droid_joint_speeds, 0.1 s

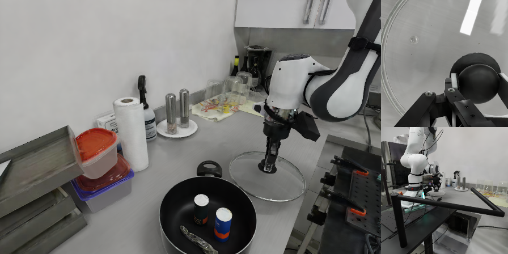R joints 1 14 8 -156 -18 170 7, 378 91 107, 0 0 -100, -33 94 0, 46. Camera 246 656 523, 56 -68 -48, -77 -64 1

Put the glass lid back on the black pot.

[0.00, 0.02, 0.00, 0.02, 0.00, 0.00, 0.00, 0.93]
